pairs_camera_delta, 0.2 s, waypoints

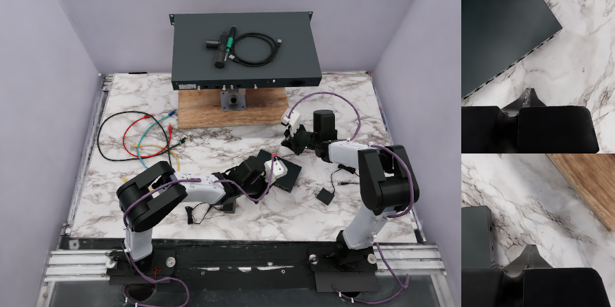R 191 -40 1067, -67 -17 72, 56 -76 33, 0. L 119 124 1003, 71 4 70, 47 72 -51, 0. Camera 965, 0 -49 -87

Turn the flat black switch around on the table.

R: position x=+9 y=+30 z=+10 rotation rx=-7.4 ry=+3.0 rz=+0.5 | L: position x=-24 y=-25 z=+17 rotation rx=+3.9 ry=-7.7 rz=-5.8
